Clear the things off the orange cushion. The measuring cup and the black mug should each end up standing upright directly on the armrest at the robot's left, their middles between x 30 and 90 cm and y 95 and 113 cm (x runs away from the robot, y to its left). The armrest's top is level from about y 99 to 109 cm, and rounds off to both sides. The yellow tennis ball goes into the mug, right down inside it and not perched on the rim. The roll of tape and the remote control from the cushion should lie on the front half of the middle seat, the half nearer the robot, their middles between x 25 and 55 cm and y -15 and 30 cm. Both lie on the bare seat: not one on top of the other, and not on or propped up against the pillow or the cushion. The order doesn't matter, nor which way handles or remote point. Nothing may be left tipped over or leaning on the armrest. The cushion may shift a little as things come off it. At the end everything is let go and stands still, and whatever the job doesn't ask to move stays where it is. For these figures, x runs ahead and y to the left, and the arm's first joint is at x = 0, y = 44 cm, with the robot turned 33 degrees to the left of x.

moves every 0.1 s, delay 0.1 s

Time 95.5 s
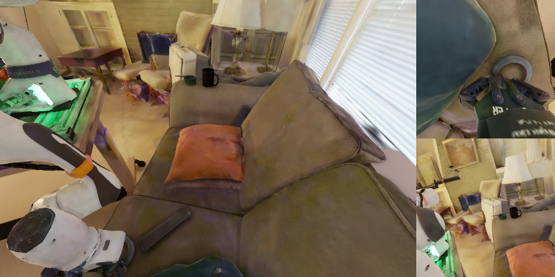C543 R429668270510599498425509565028e384508317

R500499498499502500515
R500499498499502500506
R500499498
hold
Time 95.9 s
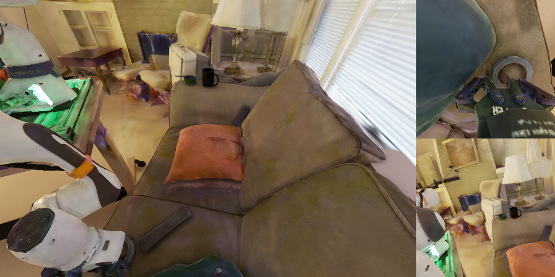C543 R429668270511599497425510566043e384509317

hold
hold
hold
hold
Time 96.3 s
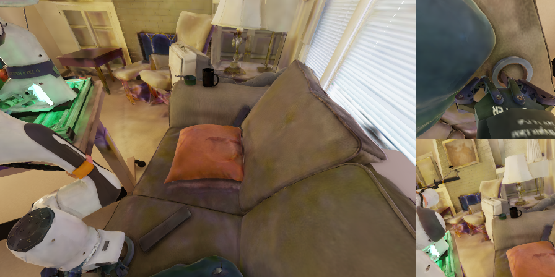C543 R429668270511599497426510566043e384509317

hold
R501476501
R502453502
R506432507501500500524
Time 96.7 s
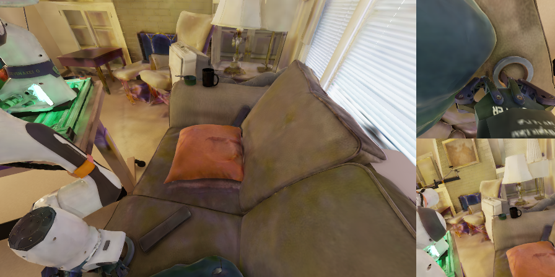C543 R430665269511599495426511566043e385505317

R508417514502499501524
R509411520503499501540
R503432523503499502533
R502433528504499502524
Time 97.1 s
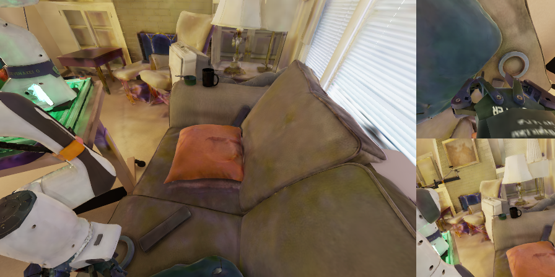C543 R436645267513599493426514566073e387490317

R496455526504500502515
R493470522504500502506
R492482518504499502500
R492490515504499502500
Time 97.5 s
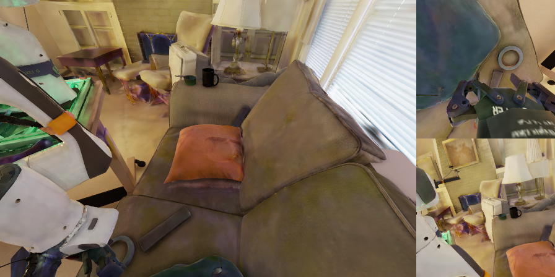C543 R437636270512599494426513566088e388479319

R493493513504499502500
R495493509503499501500
R498493505
R500495502
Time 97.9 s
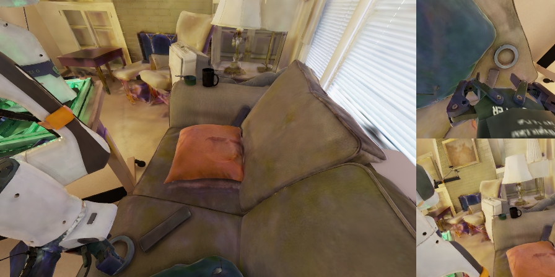C543 R435634273510599496426510566088e387476319

R501497501
hold
hold
R500502499
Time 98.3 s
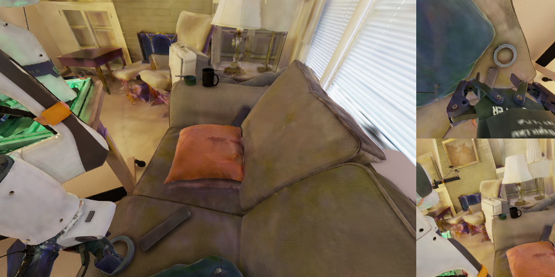C543 R435633274510599497426509567088e387474319

R500502499
R501502499
R501502499
R501502499
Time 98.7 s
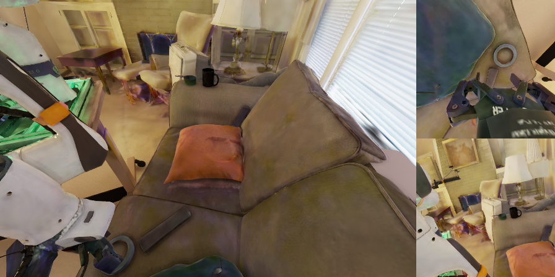C543 R435633274511599498426510567088e386474319

R501503499
R500503499
R500503499
R500503499
R501502499
R501502498
R501501498
R501501498
R501501498
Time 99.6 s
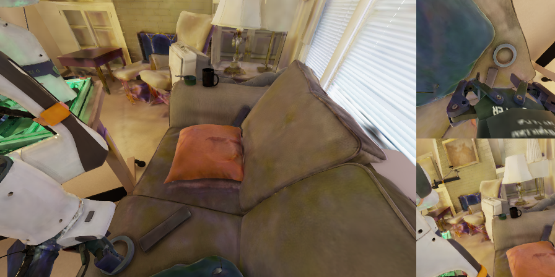C543 R434633274510599498426509566088e386475319

R502501498
R502501498
R501501498
hold
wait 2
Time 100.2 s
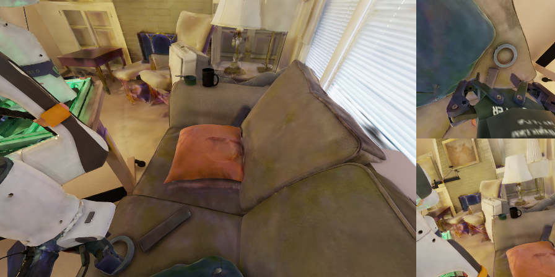C543 R435634274511599498426510566088e387475319

hold
hold
hold
hold
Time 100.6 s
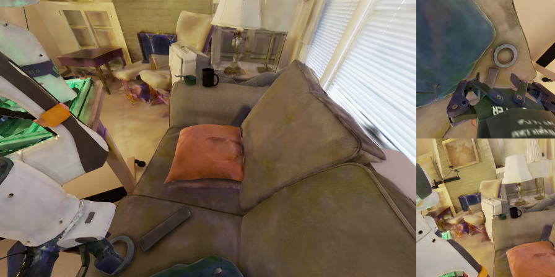C543 R435634274511599498426510566088e387475319

done
